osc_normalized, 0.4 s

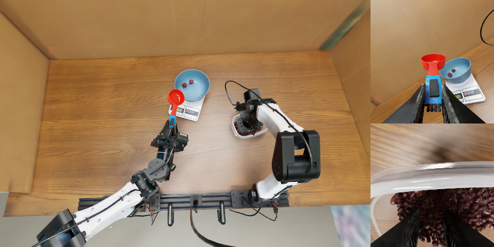R 306 -243 39, 1 -1 -100, 26 -96 1, 29. L 267 80 251, 98 -19 0, -17 -84 -51, 20. Camera 31 26 908, 34 0 -94, -4 -100 -2

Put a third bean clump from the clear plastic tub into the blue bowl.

[0.002, 0.000, -0.002, -0.004, -0.002, 0.000, 0.35, 0.000, 0.000, 0.000, 0.000, 0.000, 0.000, 0.83]
